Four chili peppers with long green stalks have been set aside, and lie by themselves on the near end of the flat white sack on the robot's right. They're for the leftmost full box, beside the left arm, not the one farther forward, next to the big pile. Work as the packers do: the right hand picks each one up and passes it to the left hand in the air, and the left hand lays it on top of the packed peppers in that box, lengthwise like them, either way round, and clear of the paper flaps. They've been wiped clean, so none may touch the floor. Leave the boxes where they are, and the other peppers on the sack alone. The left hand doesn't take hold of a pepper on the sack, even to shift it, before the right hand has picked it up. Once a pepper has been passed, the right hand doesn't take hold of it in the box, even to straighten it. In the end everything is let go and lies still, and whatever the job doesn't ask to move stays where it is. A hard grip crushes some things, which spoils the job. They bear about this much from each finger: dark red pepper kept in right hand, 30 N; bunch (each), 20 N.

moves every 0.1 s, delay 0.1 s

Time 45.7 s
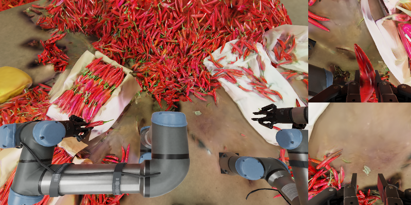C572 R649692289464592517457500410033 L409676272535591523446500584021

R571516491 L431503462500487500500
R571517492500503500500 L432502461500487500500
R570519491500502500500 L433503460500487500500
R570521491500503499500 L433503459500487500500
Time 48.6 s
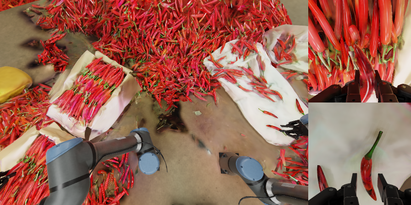C572 R723741278467593519449500414032 L324682220521591536414500552021

R500514500 L483518508
R500509500 L483517508
R501507500 L485515508
R500504500 L489511506
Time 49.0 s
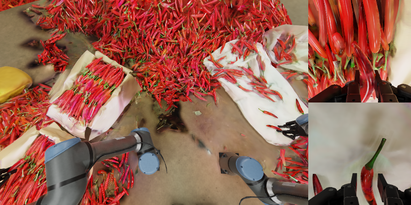C572 R723746278467593519449500414032 L318688222521591536414500552021

R500503500 L492509505
L496505503
L498503502
L499502501
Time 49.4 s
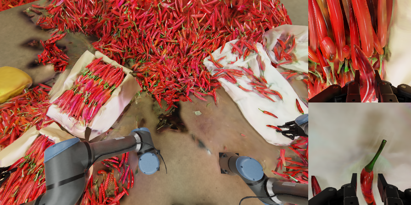C572 R723747278467593519449500414032 L316690223521591536414500552021

L499502501
L499502501
L499502501
hold
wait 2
